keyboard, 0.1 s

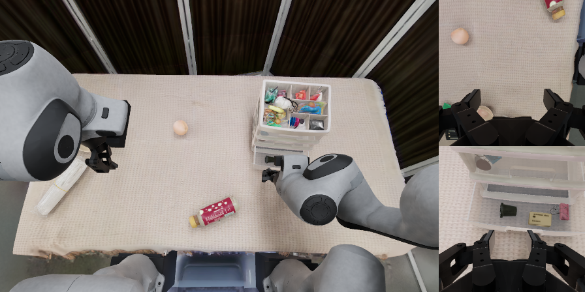R 192 779 207, -2 88 48, 100 2 0, 44. L -261 551 208, 0 100 1, -1 1 -100, 85. Camera 860, -1 93 36, 100 1 0

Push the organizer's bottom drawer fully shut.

R> d3 f5 w1 e1 x1
